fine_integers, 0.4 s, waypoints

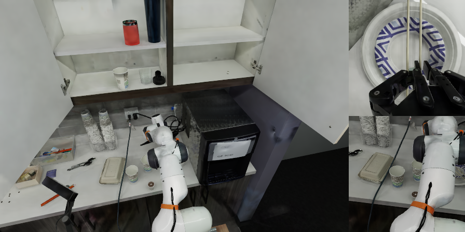R 700 -71 50, -26 -24 -94, -67 74 -1, 14. Camera -355 110 1235, 78 -16 -60, -21 -98 0
70046,-7111,5017,10018,-26216,1867,1425

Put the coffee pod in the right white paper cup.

69041,-4599,11895,9974,-26584,1750,5477
